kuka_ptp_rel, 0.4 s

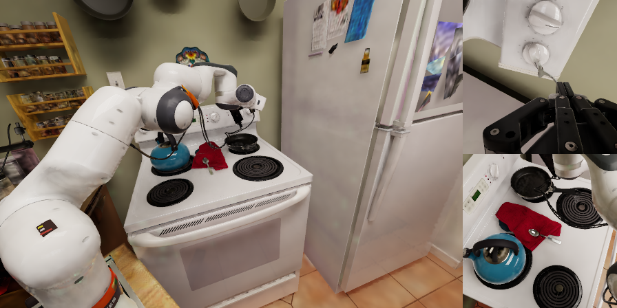R joints 6 47 9 -59 81 163 -26, 934 197 258, 81 51 -28, 2 46 89, 3. Camera 39 -435 462, 67 60 -43, 64 -77 -9

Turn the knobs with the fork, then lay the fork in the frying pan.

PTP_REL {A1 -0.29, A2 0.89, A3 -0.54, A4 1.20, A5 0.32, A6 -0.90, A7 12.14}
GRIP(0.4)
